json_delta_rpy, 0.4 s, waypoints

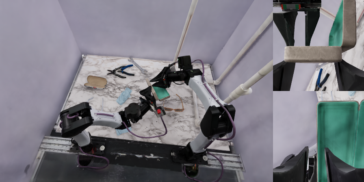R 338 -56 263, 18 86 -48, -25 -43 -87, 29. L 282 -55 240, 77 -63 9, -26 -44 -86, 66. Camera -158 10 923, 54 3 -84, 9 -100 2

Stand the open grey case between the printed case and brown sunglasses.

{"right": {"position": {"x": 1.3, "y": 1.4, "z": -3.5}, "rotation": {"roll": 0.0, "pitch": 0.5, "yaw": -0.4}, "grip": 0.32}, "left": {"position": {"x": 0.0, "y": 0.0, "z": 0.1}, "rotation": {"roll": 0.1, "pitch": 0.2, "yaw": -0.1}, "grip": 0.29}}
